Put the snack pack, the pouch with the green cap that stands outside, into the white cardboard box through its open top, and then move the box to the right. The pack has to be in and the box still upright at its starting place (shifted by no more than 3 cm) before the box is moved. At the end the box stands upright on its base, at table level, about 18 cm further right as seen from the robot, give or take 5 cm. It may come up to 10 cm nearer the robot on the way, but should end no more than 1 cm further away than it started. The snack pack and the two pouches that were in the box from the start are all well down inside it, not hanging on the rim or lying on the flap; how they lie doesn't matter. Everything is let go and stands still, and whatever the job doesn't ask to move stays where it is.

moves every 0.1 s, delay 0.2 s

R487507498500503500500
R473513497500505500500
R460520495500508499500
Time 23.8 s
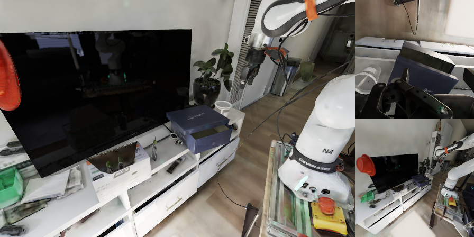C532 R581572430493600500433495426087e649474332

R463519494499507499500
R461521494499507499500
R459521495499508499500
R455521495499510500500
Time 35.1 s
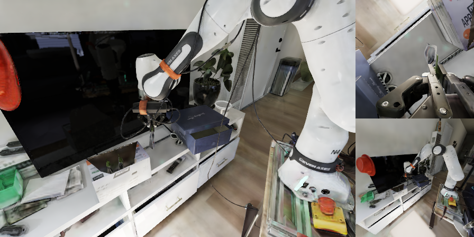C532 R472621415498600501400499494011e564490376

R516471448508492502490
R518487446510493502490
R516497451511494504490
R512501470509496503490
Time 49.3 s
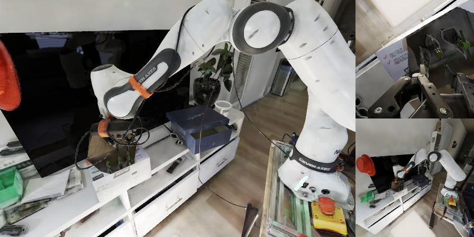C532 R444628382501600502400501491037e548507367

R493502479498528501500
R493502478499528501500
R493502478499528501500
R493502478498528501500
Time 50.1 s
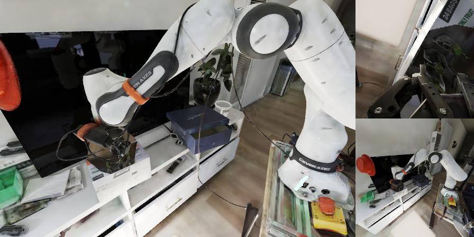C532 R443628371501600502411500546037e547507360

R493505481498527501500
R495511482498524501500
R497517482498520501500
R499525486498514501500
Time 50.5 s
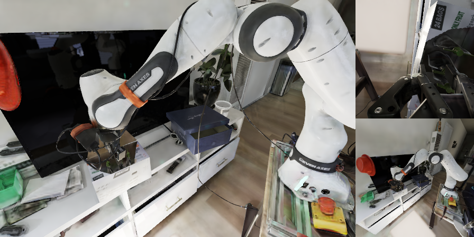C532 R442628366501600502427500569037e547507357

R499529490499509501500
R498530494499506502500
R495524496499504503500
R494520496498503503500
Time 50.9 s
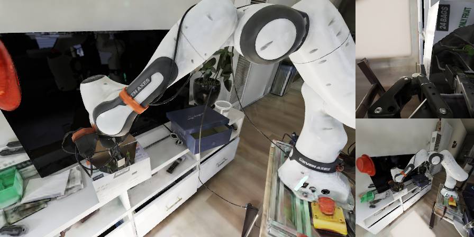C532 R445632363503600502438501578037e546508355

R493517496498503503500
R492516495498502503500
R492516495498502503500
R493517495498502503500
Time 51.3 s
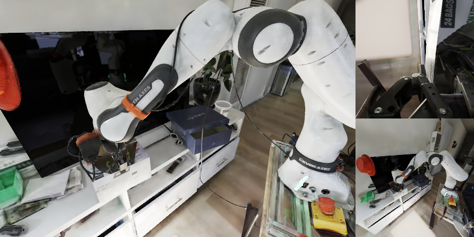C532 R446637363503600502440501580037e546509354

R493517495499502503500
R492516496499502503500
R491513496499502503500
R490510496499501503500
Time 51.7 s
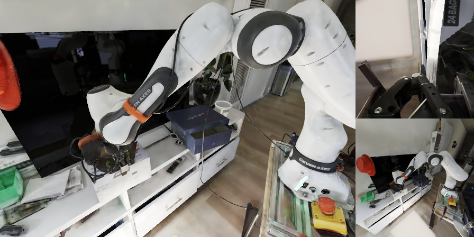C532 R447639363503600501441501581037e545510354

R490508496498501503500
R490508495498501503500
R490508495498501503500
R490508496499500503500
R491507497
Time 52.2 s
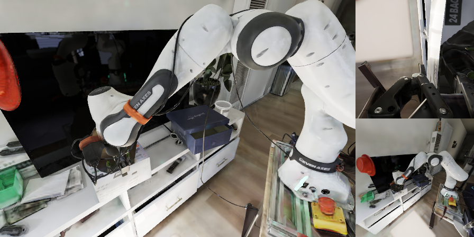C532 R447640363503600501442501581037e545510354

R493505498
R494503498
R495500500
R496499501
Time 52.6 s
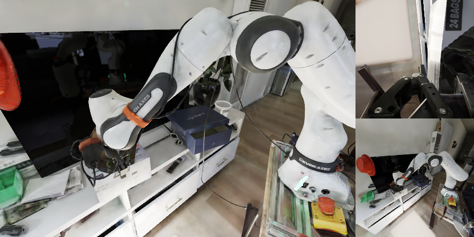C532 R446642362501600501443500582037e544511353

R498499501
hold
hold
hold
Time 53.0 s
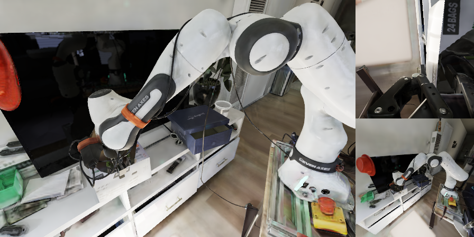C532 R445642362500600501442499581037e544512353

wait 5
R501499500499500499464
R501499500499500500464
R500499500499501500467
R500499500499501500477
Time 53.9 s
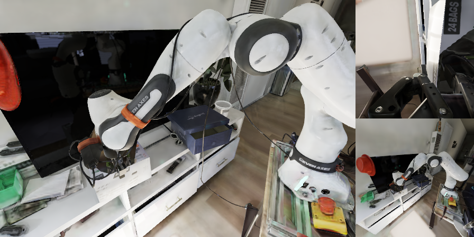C532 R445642362501600501442500581029e544512353

R500499500500500500488
hold
hold
hold
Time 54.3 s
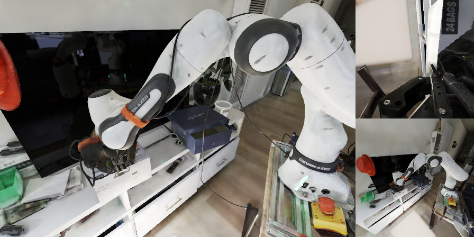C532 R445642362501600500442500581003e544512353

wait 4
R501489500
R501480500
R508476507
R515474515500498500497
R526477525
R537482533500497500497
R537486531
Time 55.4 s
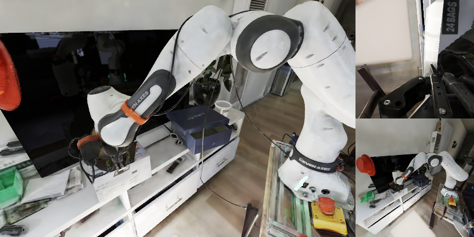C532 R445640363501600500441501581004e545510354

R538488532501497501497
R539489531501496502497
R534489526501497503497
R536488528501497503497
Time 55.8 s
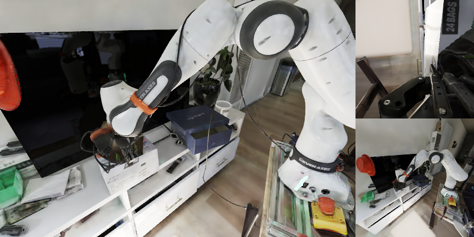C532 R454639373503600499439503579004e548505358

R538487530501497503497
R534487527501497503497
R535487530501497503497
R536487531502497503497
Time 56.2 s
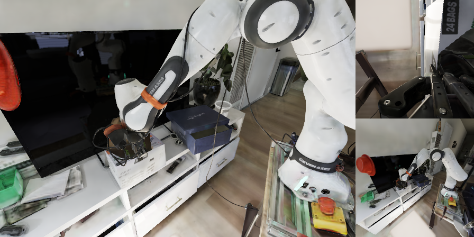C532 R463639380503600499436503577004e551500361

R532487527502497503497
R531488526502497503497
R528489523502497503497
R523489519502497503497
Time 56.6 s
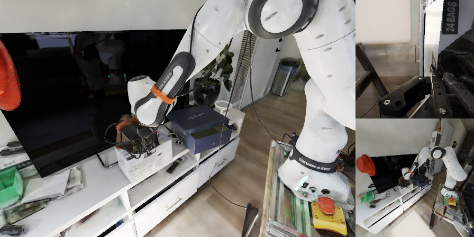C532 R472639389503600499434503575004e555496364

R519493516502498503497
R515496513502499503497
R511498510502500503497
R508496508
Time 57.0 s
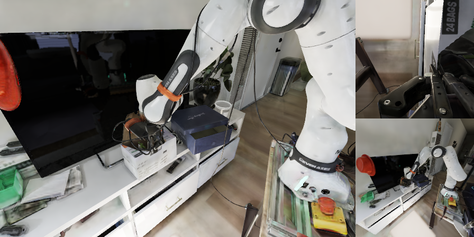C532 R477640393503600499432503573004e557494366

R506497506
R506500506
R506503506
R506506506
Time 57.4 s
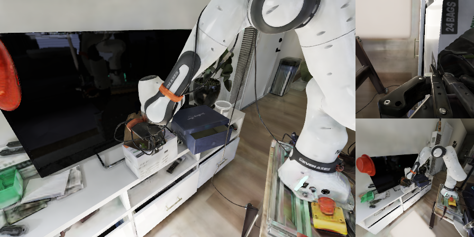C532 R478640394502600499432502573003e557494367

R506507506
R505507506
R504506506
R504505506
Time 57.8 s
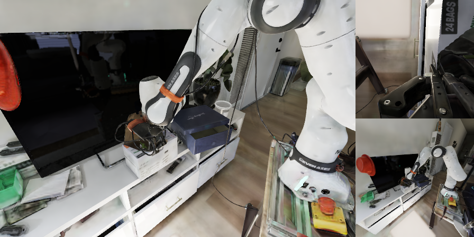C532 R479641394502600499431502573003e557494367

R503505506
R503505506
R503504506
R502502505
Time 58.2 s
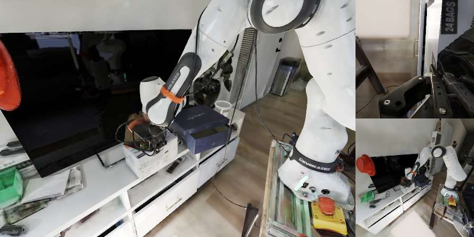C532 R479642395501600500431501573003e557494367

R501500503
R501500503
R501500503
R501500502
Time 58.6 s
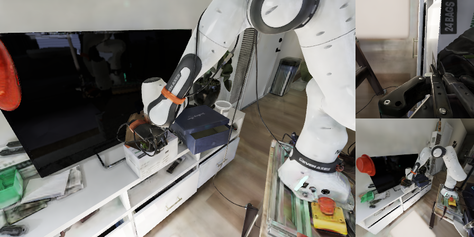C532 R480642395500600500432500573003e557494367

R501500502
hold
hold
hold
hold
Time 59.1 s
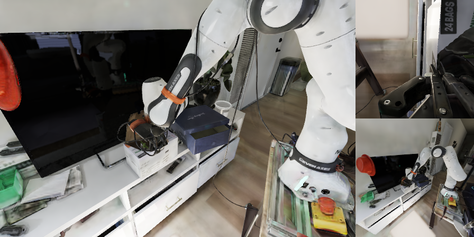C532 R480642396500600500432500573003e557494367

R501500499500499499533
R501500499500499499533
R501500499500500499532
R499499497500500499521
R498499495499500500511
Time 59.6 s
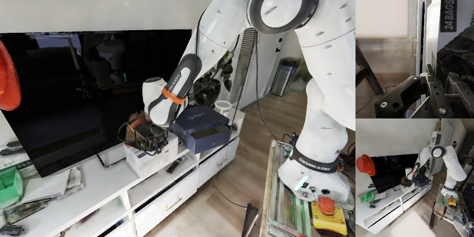C532 R480643397500600501432500573020e557494367

R498499495
R499499497
R499499498
R499499498
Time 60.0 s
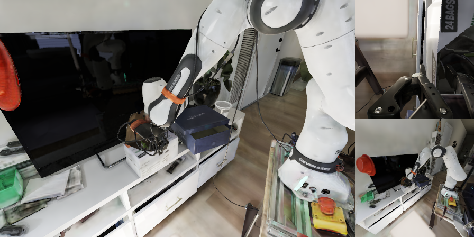C532 R480643396500600501432500573036e557494367

R499499498
R499499498
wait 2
R500482500
R500464500
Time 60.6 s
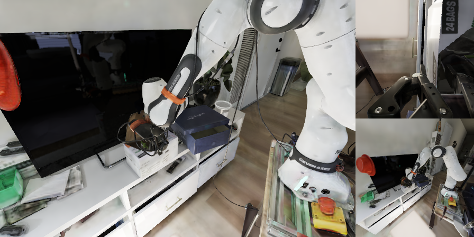C532 R480643396500600500432500573036e557494367

R503447497
R507436495
R515432490
R524433486
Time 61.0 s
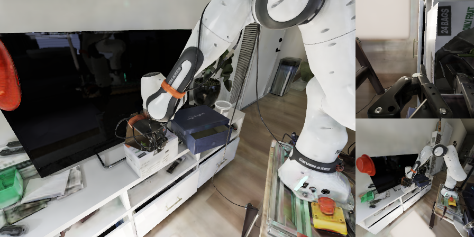C532 R479638395500600499432501573036e559492367

R524454489503500499500
R522473494503500498500
R518490500504500498500
R514499504504501498500
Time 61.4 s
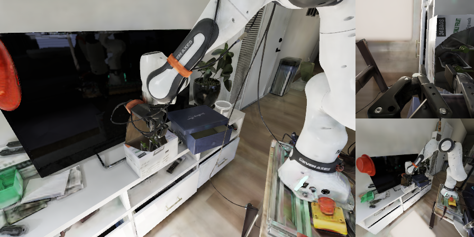C532 R480617391499600497431502573036e570481364

R510502506504501499500
R508501506504501499500
R505499504503500500500
R502498502
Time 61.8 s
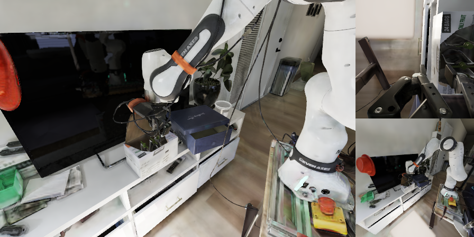C532 R483616391501600498432502573036e572480363

R499497501
R499498501
hold
hold
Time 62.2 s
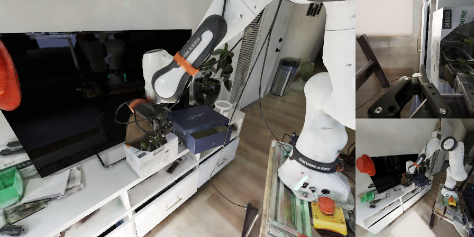C532 R484616391501600500432501573036e573479363

hold
hold
hold
hold
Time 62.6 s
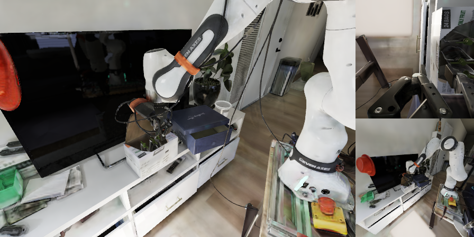C532 R484616391500600500432500573036e573479363

hold
hold
hold
hold
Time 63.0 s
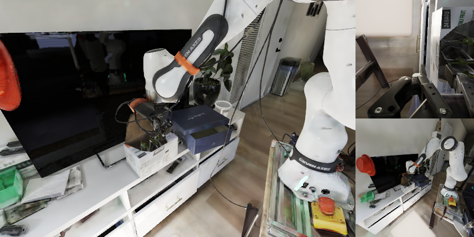C532 R484616391500600500432500573036e573479363

hold
hold
hold
hold
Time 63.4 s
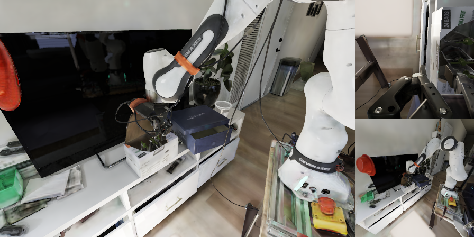C532 R484616391500600500432500573036e573479363

hold
hold
hold
hold
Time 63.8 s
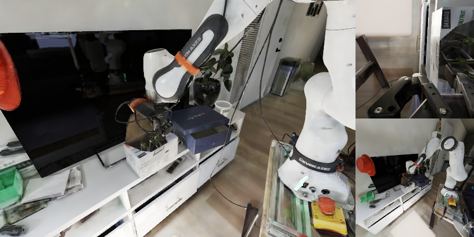C532 R484616391500600500432500573036e573479363

done
